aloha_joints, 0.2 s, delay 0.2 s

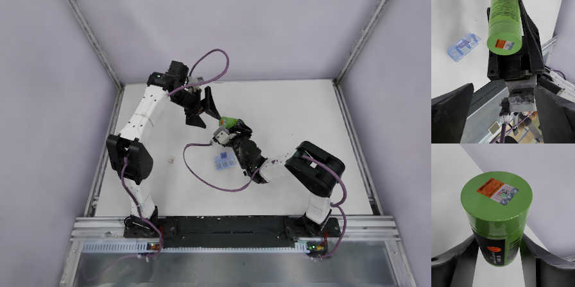R joints 50 105 40 65 31 -48, 376 -27 150, 94 34 -2, 24 -63 74, 49. L joints -18 110 112 -70 40 -26, 337 66 241, 6 -69 -72, -3 -72 69, 76. Camera -169 19 955, 50 4 -87, 0 -100 -4
[-0.320, 1.916, 1.948, -1.230, 0.693, -0.446, 0.88, 0.874, 1.836, 0.695, 1.133, 0.532, -0.836, 0.57]

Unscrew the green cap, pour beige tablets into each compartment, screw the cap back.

[-0.363, 1.963, 1.936, -1.135, 0.656, -0.477, 0.88, 0.870, 1.840, 0.695, 1.126, 0.530, -0.834, 0.08]
